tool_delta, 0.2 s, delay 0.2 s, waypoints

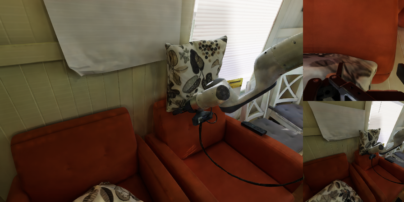R 183 545 786, -39 71 59, -84 -1 -55, 87. Camera 621, 1 52 86, 100 -3 0

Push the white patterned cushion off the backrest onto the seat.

R499500501500500500500
